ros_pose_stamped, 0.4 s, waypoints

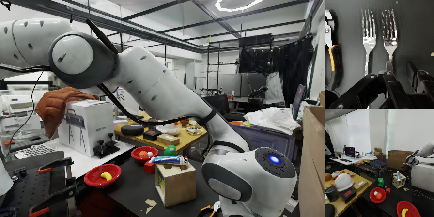R 628 -379 37, 27 23 -93, 6 -97 -23, 26. Camera 205 -571 519, 55 82 -19, 83 -56 -2
pose: {position: {x: 0.6279, y: -0.3788, z: 0.0366}, orientation: {x: -0.983, y: -0.015, z: -0.139, w: 0.117}}
gripper: {position: 0.0265}

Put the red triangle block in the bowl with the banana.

pose: {position: {x: 0.6394, y: -0.3390, z: 0.1058}, orientation: {x: -0.984, y: -0.047, z: -0.133, w: 0.113}}
gripper: {position: 0.0270}
